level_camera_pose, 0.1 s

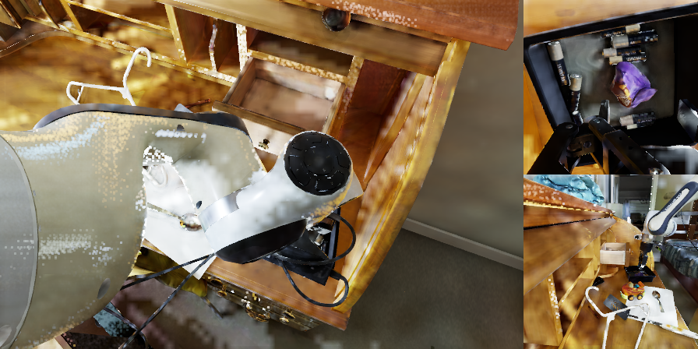R 52 624 226, 0 98 19, -93 -7 36, 63. Camera 700, -1 89 46, 100 1 0
R513656307500598519407493536063

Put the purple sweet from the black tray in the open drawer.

R514658307502598519407495537064
